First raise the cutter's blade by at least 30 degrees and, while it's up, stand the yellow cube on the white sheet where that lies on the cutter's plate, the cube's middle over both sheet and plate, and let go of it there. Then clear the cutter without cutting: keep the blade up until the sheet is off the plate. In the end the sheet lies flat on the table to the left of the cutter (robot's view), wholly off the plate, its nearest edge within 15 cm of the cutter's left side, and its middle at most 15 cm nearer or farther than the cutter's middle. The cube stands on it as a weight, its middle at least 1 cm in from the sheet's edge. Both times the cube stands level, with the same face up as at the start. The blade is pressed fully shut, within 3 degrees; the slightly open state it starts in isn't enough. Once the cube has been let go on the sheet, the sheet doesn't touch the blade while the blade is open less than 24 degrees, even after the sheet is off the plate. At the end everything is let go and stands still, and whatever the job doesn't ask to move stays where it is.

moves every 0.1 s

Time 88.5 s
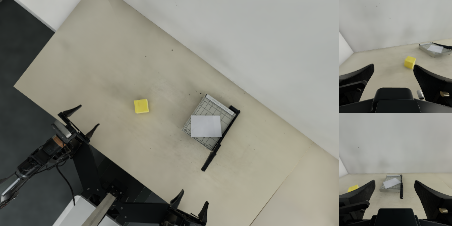C587 R524706180545505589589512455100 L415720258567528568569511428099

R501503503496500502500 L503500500498501505500
R503505506491500505500 L506500500496503510500
R505509511486500507492 L511500501494505515500
R507511513483499509492 L516499501492507517500
R508513514481500510491 L521500502491509518500
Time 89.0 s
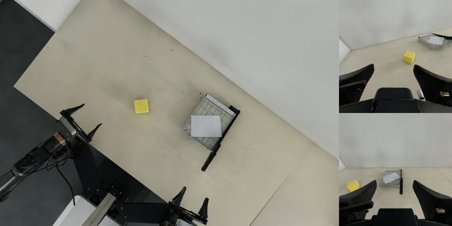C587 R525709184543522587588512454091 L418721258564545562562516424099

R509515514480500510494 L523502503490510519500
R509517515480500510492 L527505505490511518500
R510519515480500510495 L529507506489513517500
R511520514480501510493 L532511508489513515500
R512521513480501509495 L535513509489514514500
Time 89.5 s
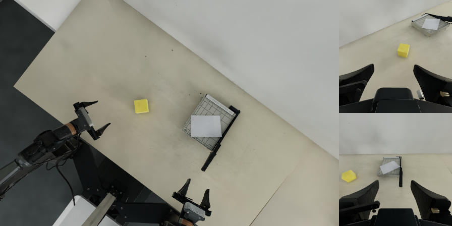C587 R529716190538551577586510450079 L429724261558569543544518412099

R512523513480501509492 L536517510489513512500
R512525513480501509495 L535519511489513510500
R513528512479502508493 L534521511489512508500
R513529511479502508495 L533522510490512507500
R510520506486502505500 L522516506493508504500
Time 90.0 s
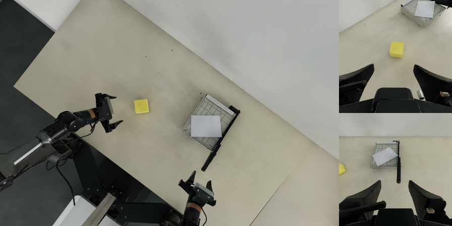C587 R533727195532574559584507446069 L443733265553582521525509404099

R508519505487501504494 L519514506494506502500
R507519504488501504495 L518514506494505502500
R508519505488501504500 L518515506494506502500
R506514503491501503500 L513511504496504501500
R504511502493501502500 L511509503497504501500
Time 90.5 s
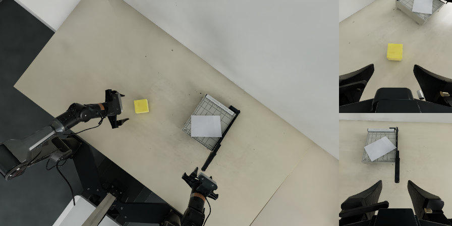C587 R536733197529584547583503444064 L449739267552585512518503402099

R504510501494501502500 L510508502497503501500
R503509501494501502500 L510508503497503500500
R503508501494500502500 L509507502497503500500
R503507501495500501500 L508507501497502500500
R503507500495500501500 L507506501497502500500
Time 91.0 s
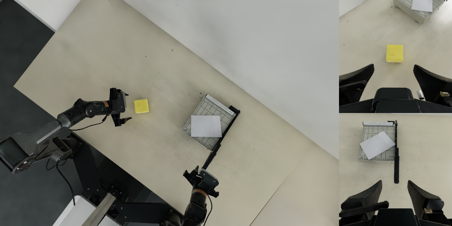C587 R537736198527587541582502443064 L451742268551585509515501401099

R503507500495500501500 L507506502497502500500
R502506500496500501500 L507505501497502500500
R502504500 L505503501
R501503499 L503501500
R501502499 L502500499
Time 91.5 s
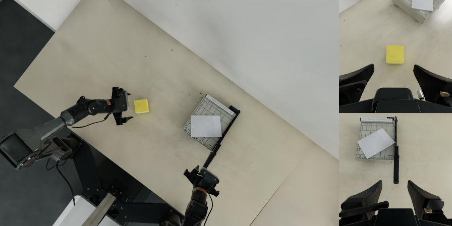C587 R537738198526588539582501443064 L453743269551586506513499401099

R501502499 L502500499
R501502499
hold
hold
hold
hold
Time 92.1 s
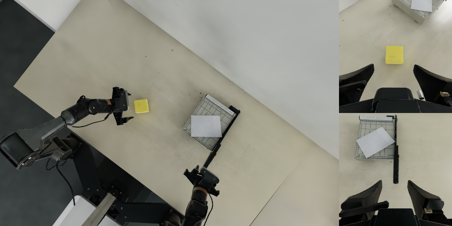C587 R537738198526589538583500444064 L453743269551586505513498401099

hold
R504508504500501500493 L507510501
R508516508500501500493 L515521501
R510520511501501499492 L521529502
R511520513502501499495 L524531504
R510518511502501499494 L523529505
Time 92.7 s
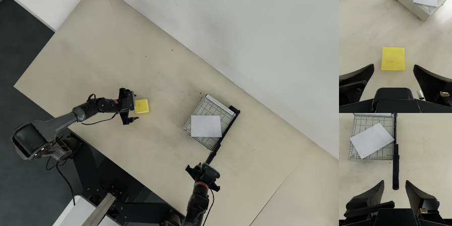C587 R540745201526590536582499443052 L459753269551586503513496401099

R508517509 L522527505
R507516508502501499494 L518522505
R506515507502501499495 L515518504
R505510505502501499463 L509511502502499500460
R502505502502500500466 L505505501502500500460
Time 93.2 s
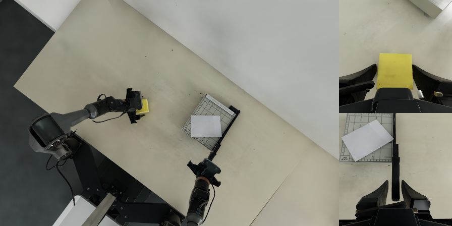C587 R542751203527589536581499442025 L465762270551586505514497401076

R501502500501500500480 L502501500502500500463
R500501500501500500494 L501500501502500500483
R500501500501500500494 L501500500502500501492
R499501500501500500494 L500500500501500501492
R499501500501500500504 L500500500501500501492
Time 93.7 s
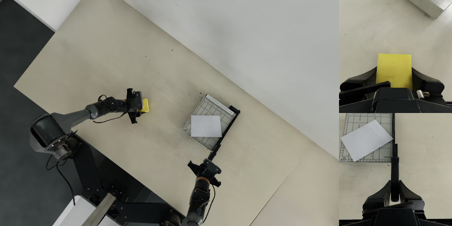C587 R542751203527589537581499442018 L465762271551586506515498401058

R502486503 L500494500
R504471506 L500489500
R503472505 L500489500
R506463509 L501485500
R508456512 L503481499
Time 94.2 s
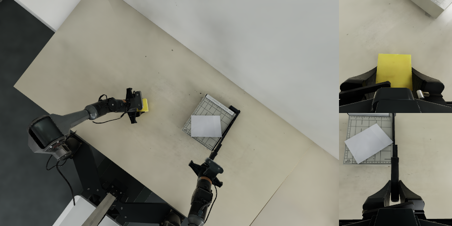C587 R543745204525591534581500442018 L465760271549587507515499401058

R510448514502499498500 L503478499
R512444518504499498500 L505476497
R515443522505499497500 L506476496
R516443524505499497500 L507475496
R519442528506500496500 L508476496
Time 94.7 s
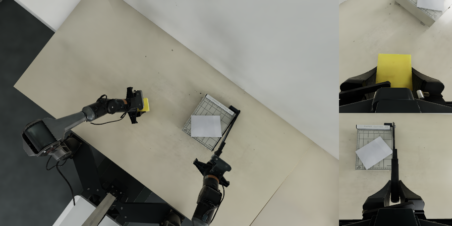C587 R546731208523592531581500442018 L467752271550586507515499401057

R520442531507500496500 L509477495
R522444532507499495500 L509478495
R523447534508499495500 L509479495
R523451533509499494500 L509480496
R521457532509500494500 L508483496
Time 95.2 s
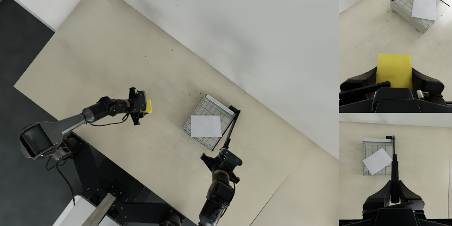C587 R551717216522593529581500442018 L471746269550587506514498401057

R518465528509500494500 L506486497
R516469525508500494500 L504488498
R515473524508500495500 L503489498
R515475523508500495500 L503489498
R514476521508500495500 L502489499
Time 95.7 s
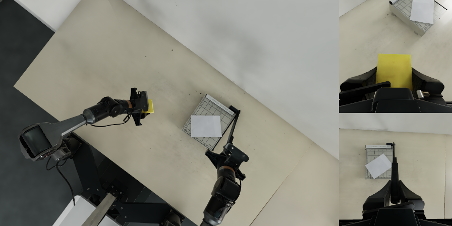C587 R554711220522593530581499442018 L473744268549587505514498401057

R513478521508500495500 L502490499
R513479520508499495500 L502490499
R513479520508499495500 L502490499
R512480519508500495500 L502490499
R511482517508500495500 L501492499
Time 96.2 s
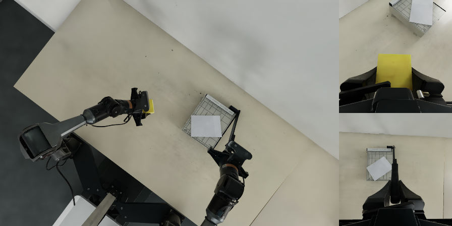C587 R556709222523592531581500442018 L474743268549587505514498401057

R510485515507500495500 L501492500
R508486514507500495500 L500493500
R508487513507500495500 L500493500
R507487513507500496500 L500494500
R508487513507500496500 L500497500
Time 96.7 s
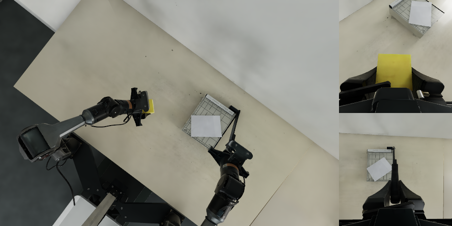C587 R556708223523592531581500442018 L474741268550586506514498401057

R508487513507500496500
R508487513507500496500
R508487513507500495500
R508487513507500495500 L510500496
R508487513507500495500 L521500491500501499490
R507487513507500496500 L531501487
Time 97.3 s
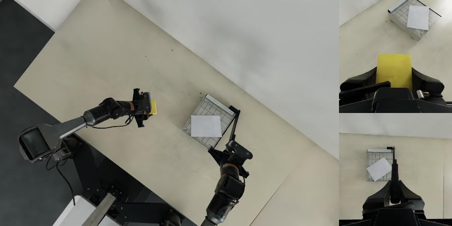C587 R556708223523592531581500442018 L478739266551586506513499401057

R508487513507500496500 L535505486499502501490
R507487513507500496500 L536507486
R508487513507500495500 L536508486
R508487513507500495500 L535508485499501502490
R508487513507500496500 L535509484
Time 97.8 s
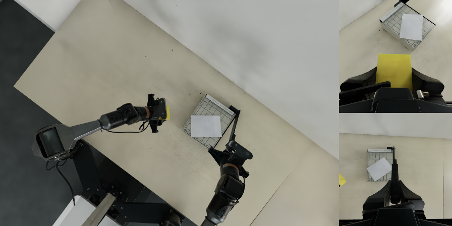C587 R556708223523592531581500442018 L493739260551586505511499401057

R507487513507500496500 L535509484
R507487513507500496500 L535509485499501502490
R508487513506500495500 L536508485
R508487513507500495500 L535508485500502502490
R508487513507500496500 L535509485
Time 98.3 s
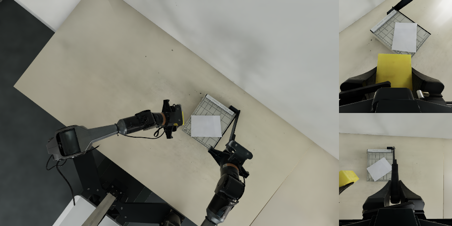C587 R556708223523592531581500442018 L509740254551586503509499400057

R508487513507500496500 L535509485
R507487513507500496500 L535509485500501502490
R508487513507500495500 L535509485
R508487513506500495500 L535509485499502502490
R508487513507500495500 L535509485
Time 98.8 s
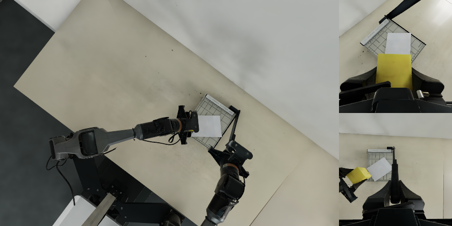C587 R556708223523592531581500442018 L525741248551586503507499400057

R508487513507500496500 L533514485
R508487513507500496500 L531518486500501502490
R507487513507500496500 L521528490
R508487513507500495500 L511535495
R508487513507500495500 L504534499
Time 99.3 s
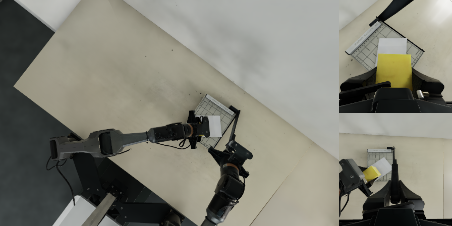C587 R556708223523592531581500442018 L534748243549587501505499400057

R508487513507500496500 L503529501
R507487513507500496528 L502519501500500499540
R507487513507500496528 L502513501500500499540
R506489509505500496518 L502509501500500500532
R501496502 L502507502501500500512
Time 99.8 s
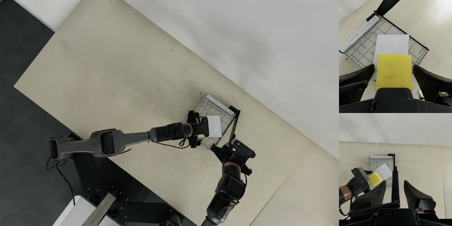C587 R559705227527589538581500442045 L535752243549587502505499400098

R498500498 L501507501
R498501497 L500508501
R499501497 L500507500
R499501497 L500506500
R494494490500500500500 L500504500
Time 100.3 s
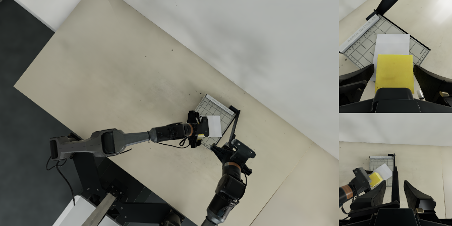C587 R559705227527589538581500442045 L535753243549587502505499400099

R489488483502500498500
R485484478503500497500
R486484479504500497500
R489486484504500497500
R493491490503500498500
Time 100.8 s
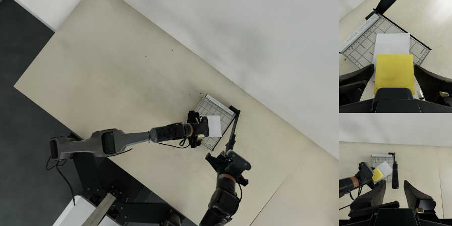C587 R554699219529586541582500442045 L535754243549587502505499400099

R495493493503500498500
R496493494502500498500
R496493494502500498500
R496493494502500498500
R495495493
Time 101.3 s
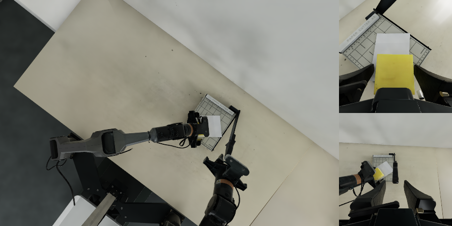C587 R552696217530585543582500443045 L535754243549587502505499400099

R495495493502501499500
R496496493
R497498495
R499499497
hold
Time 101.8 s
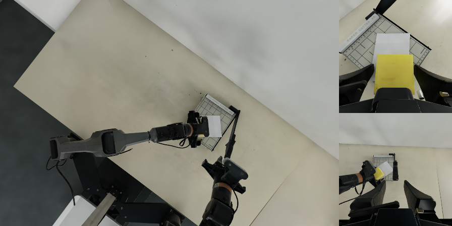C587 R551695216531584544581500442045 L535754243549587502505499400099

hold
hold
hold
hold
hold
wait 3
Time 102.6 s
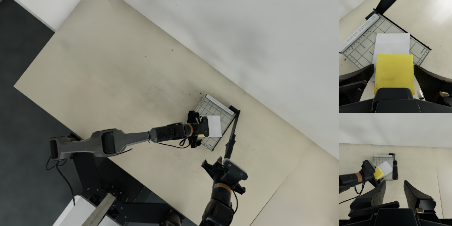C587 R550695215531584544581500442045 L535754243549587502505499400099

L500500500500500500460
L500500500500500500460
L500500500500500500464
L500500500500500500483
L500500500500500500492
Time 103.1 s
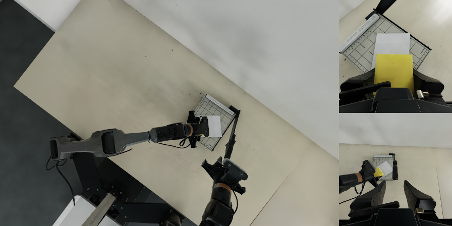C587 R551695215531584544581500442045 L535754243549587502505499400057

L500500500500500500493
L500500500500500500493
L500490500
L500479500
L496467504500499500490
L491459507
L482467516500496500490
L475476525500494499490
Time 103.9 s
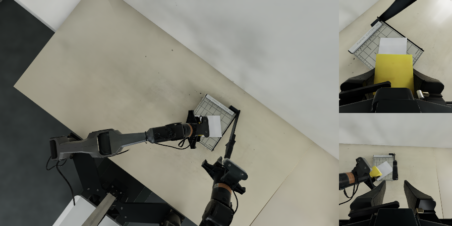C587 R551695215531584544581500442045 L532744244549587502506499400057

L470488532500492499490
L469495535500491499490
L470495535500491498490
L471494533500492498490
R488502506500498500500 L471492533501492498490
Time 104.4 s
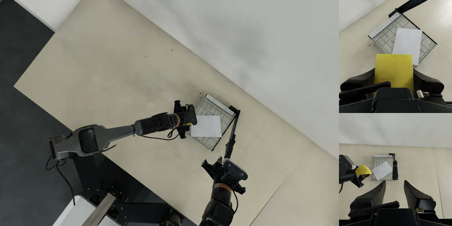C587 R550695215531584544581500442045 L519743256547588507517499402057

R477503511499497500500 L471492533501492498490
R468504515499495500500 L471493533501492498490
R465504516499495500500 L470494533500492498490
R465507516498495501500 L470494533500492498490
R465509517498495501500 L470494532501492498490
